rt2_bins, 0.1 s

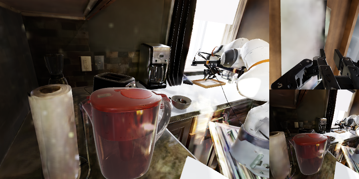R 868 105 34, 28 30 -91, 53 75 40, 23. Camera -597 331 395, 87 32 -37, 37 -93 4

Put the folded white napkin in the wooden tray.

0 125 126 139 128 127 128 82
